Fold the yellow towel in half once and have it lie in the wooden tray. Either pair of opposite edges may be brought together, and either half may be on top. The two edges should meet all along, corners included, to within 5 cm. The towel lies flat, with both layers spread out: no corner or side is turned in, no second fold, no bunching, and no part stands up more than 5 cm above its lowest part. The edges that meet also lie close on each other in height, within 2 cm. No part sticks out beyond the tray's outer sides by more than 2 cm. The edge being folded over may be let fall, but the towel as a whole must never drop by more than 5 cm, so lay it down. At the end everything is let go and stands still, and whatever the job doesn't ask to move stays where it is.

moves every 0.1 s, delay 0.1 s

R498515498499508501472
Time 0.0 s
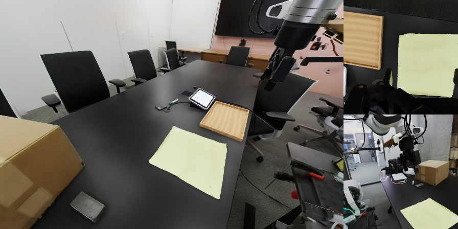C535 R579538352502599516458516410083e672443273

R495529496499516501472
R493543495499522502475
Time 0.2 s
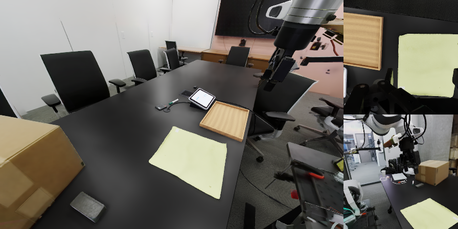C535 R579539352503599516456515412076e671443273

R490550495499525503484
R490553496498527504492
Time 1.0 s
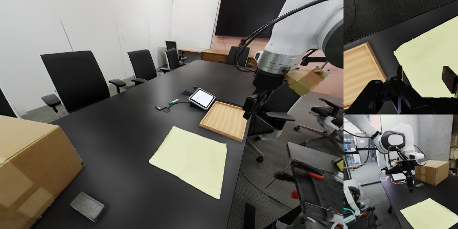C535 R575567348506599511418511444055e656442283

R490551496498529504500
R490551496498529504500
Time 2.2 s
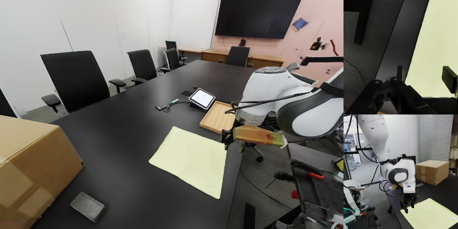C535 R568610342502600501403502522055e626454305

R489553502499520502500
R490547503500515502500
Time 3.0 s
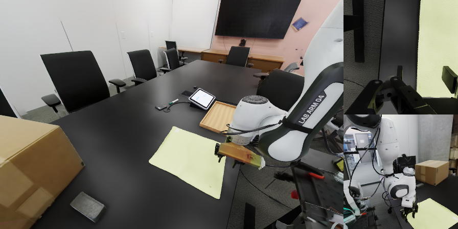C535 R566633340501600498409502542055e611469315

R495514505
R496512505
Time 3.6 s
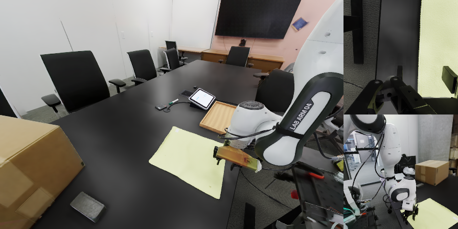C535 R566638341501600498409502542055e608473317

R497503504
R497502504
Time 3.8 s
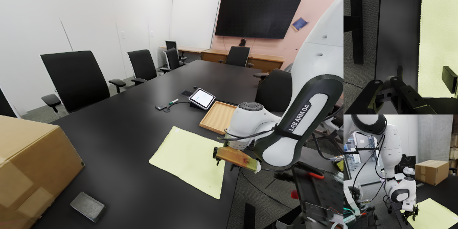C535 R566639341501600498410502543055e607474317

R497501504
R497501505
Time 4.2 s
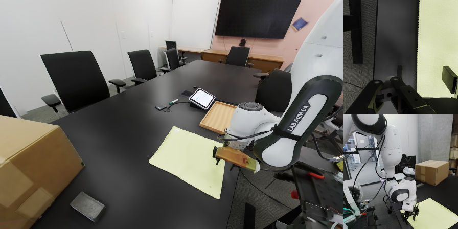C535 R566639341500600499410501543055e607474317

hold
hold
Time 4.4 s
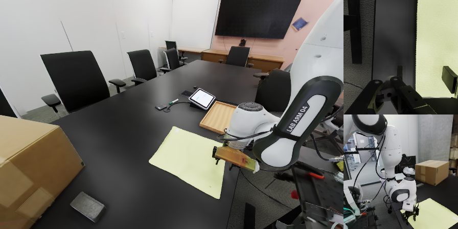C535 R565639342500600499410500544055e607474317

R499503500
R499505501
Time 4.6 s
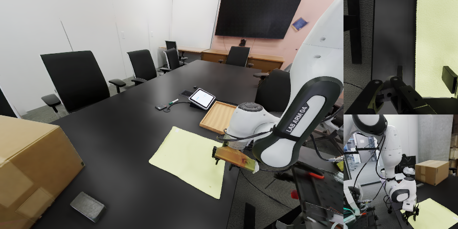C535 R565639342500600499410500544055e606474316

R498507501
R498508501
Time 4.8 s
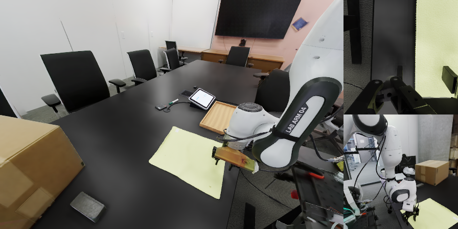C535 R565640342500600499410500544055e606475317

R498508501
R499507501
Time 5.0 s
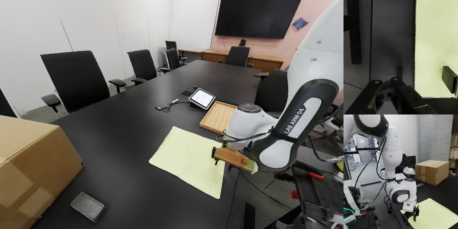C535 R565641342500600499410500544055e605476317

R499506501
R499505500
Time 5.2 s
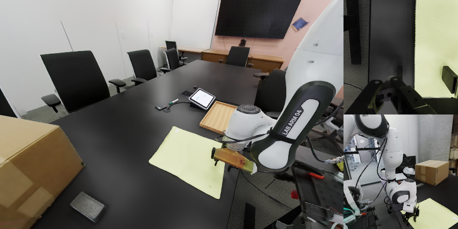C535 R565642342500600499410500544055e605477317

R500500500
hold
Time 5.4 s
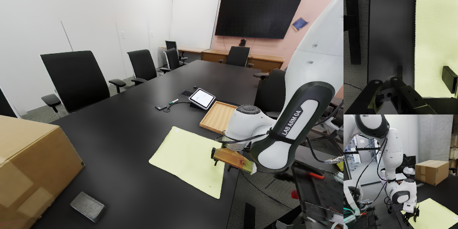C535 R564642342500600500410500544055e605477317

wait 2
R500500500500500500460
R500499500500500500460
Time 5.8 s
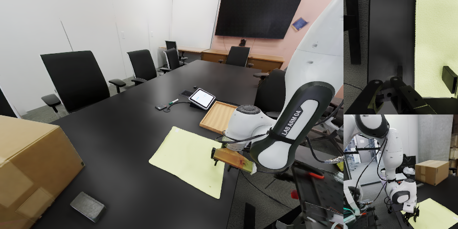C535 R564642342500600500410500544054e605477317

R500499500500500500460
R503500498500500499460
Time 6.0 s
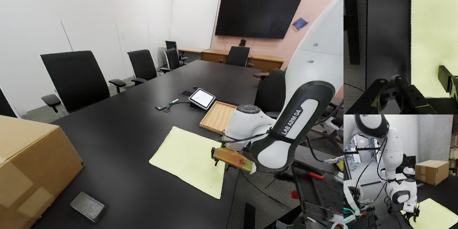C535 R564641343499600500410499544040e605477317

R504501497499500499464
R505501497499500499473
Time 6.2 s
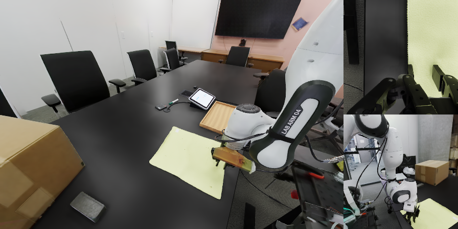C535 R563641343499600500410499544023e605476317

R500500500500500500500
R500500500500500500508
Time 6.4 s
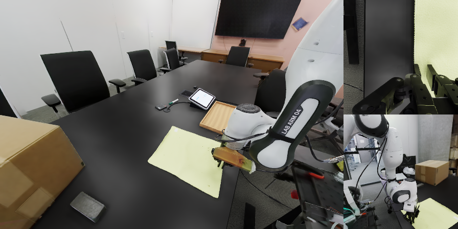C535 R563641343499600500410499544009e605476317

R500500500500500500511
R500500500500500500511
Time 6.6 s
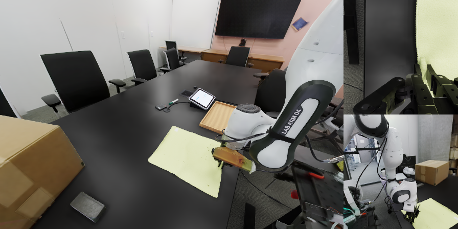C535 R563641343499600500410499544011e605476317

hold
hold
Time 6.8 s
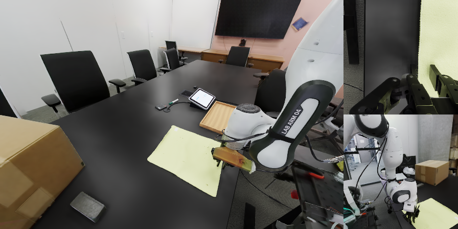C535 R563641343499600500410499544019e605476317

hold
hold
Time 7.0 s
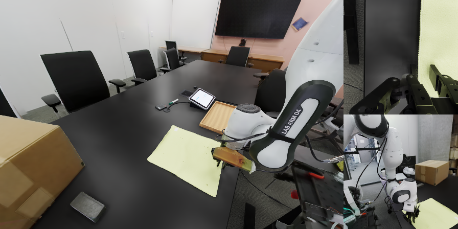C535 R563641343499600500410499544019e605476317

hold
R500499500500500500481
R500499500500500500481
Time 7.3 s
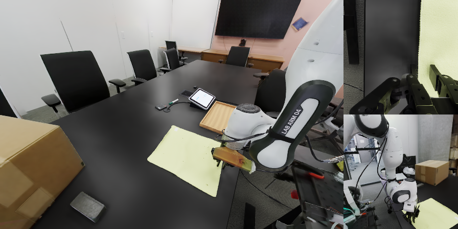C535 R563641343499600500410499544018e605476317

R500499500500500500484
R501499499500500500492
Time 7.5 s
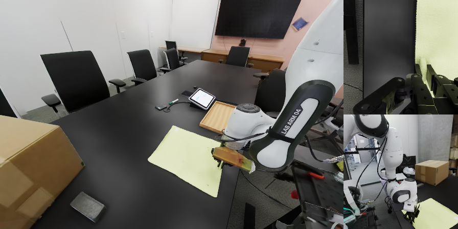C535 R563641343499600501410499544008e605476317

R501499499500500500492
R501499499500500500493
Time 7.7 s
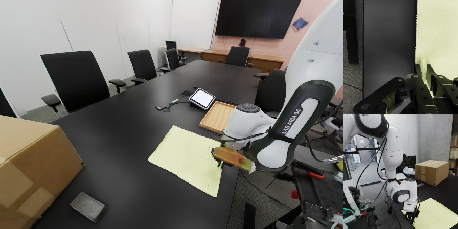C535 R563641343499600501410499544008e605476317

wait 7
R498477501
R495454503
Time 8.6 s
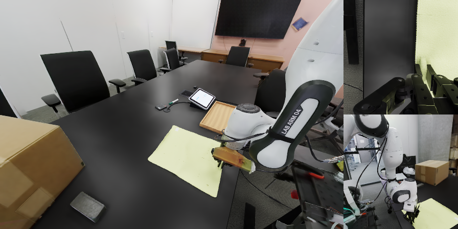C535 R563641343499600501410499544008e605476317

R487435508500500501493
R481420511501500501492
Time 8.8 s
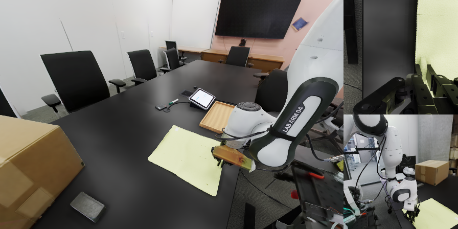C535 R562637344498600501411498545008e607474316

R472418514501501502492
R467421516501501503492
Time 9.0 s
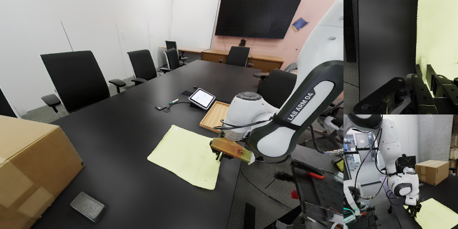C535 R558627346497600502411496545008e611468313

R460432520501501503492
R453442525501501504492
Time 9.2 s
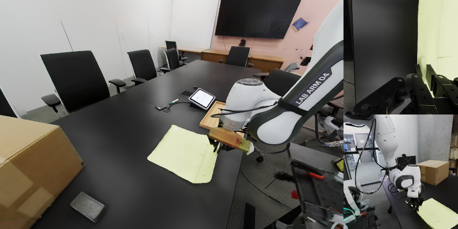C535 R552614350494600504411493546008e616461309

R451457526501501504492
R452469526500502503492
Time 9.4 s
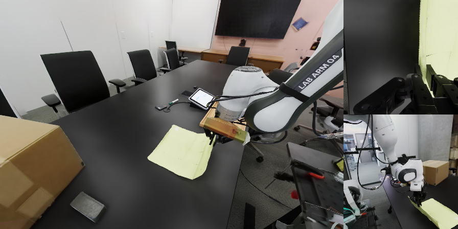C535 R547608352492600505412491546008e618459307

R454477525500502503492
R465486519
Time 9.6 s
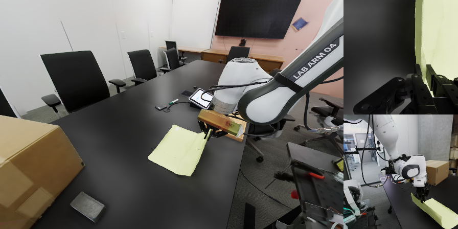C535 R540603356490599506412488547008e618459307

R463493520500501502493
R460498522500501502493
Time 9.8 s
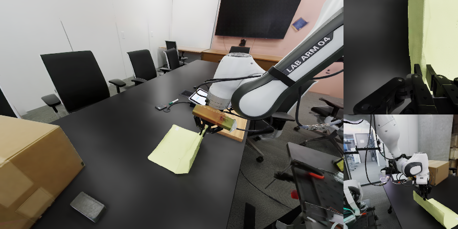C535 R535600358488599506413486547008e617460307

R454499526501502502492
R462500521
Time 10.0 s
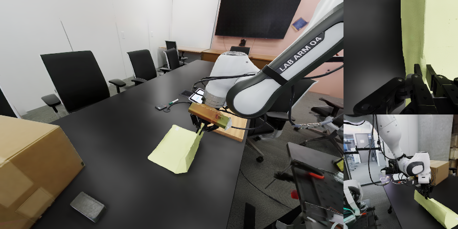C535 R531600361486599507413485547008e616461308

R461503522500502501492
R459507524500502502492
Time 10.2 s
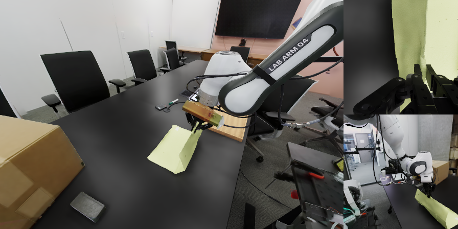C535 R526600363485599508414483548008e613464310

R454508529501503503492
R464508524
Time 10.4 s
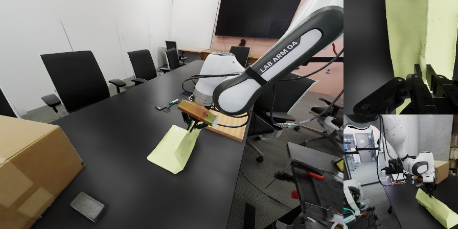C535 R521600365483598509414481548008e611466311

R463513524
R461516525500502502492
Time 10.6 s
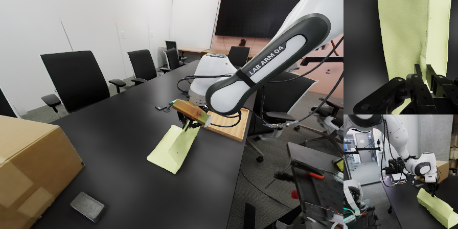C535 R516601368482598509415480549008e608470312

R457519528501502502493
R465516524
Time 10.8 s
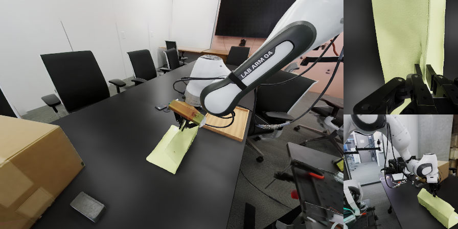C535 R512603370481598510415478549008e606473314

R466521523501502501492
R465525523501503502493
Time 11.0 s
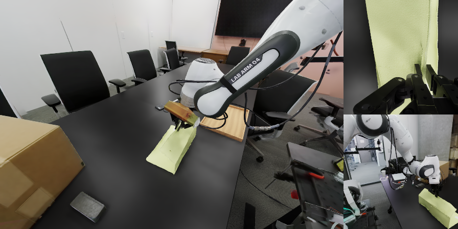C535 R507606373479597511416477549008e603478315

R462529525501503502492
R469523522500502502493
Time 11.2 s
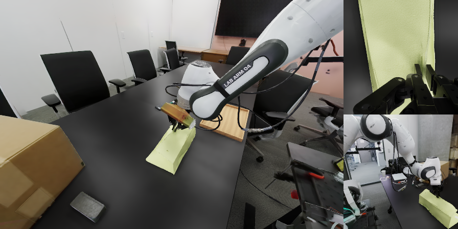C535 R503609375479597511416476549008e600482317

R470528522501502502493
R471532522
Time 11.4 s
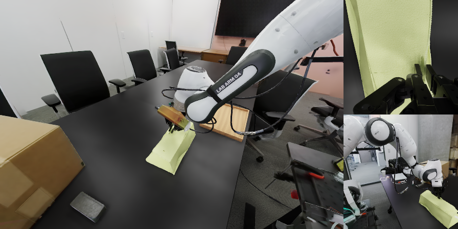C535 R499613377478597512417475550008e598488318

R471535522501502502493
R476530519
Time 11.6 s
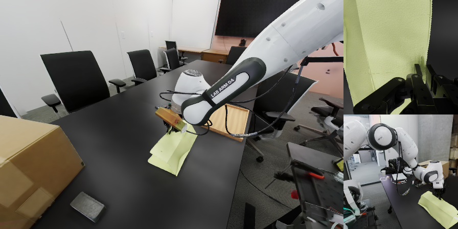C535 R496617378477596512417474550008e596493319

R480528518
R483524516
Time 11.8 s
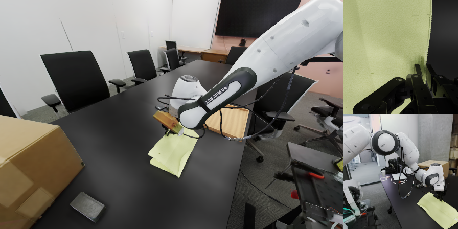C535 R494623380476596512417473550008e594498320

R485521515
R487518514500503501493
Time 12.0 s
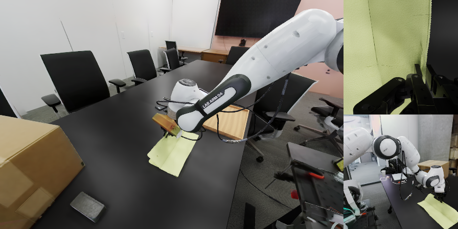C535 R492626381476596513418473550008e593503321

R489515513
R490512512
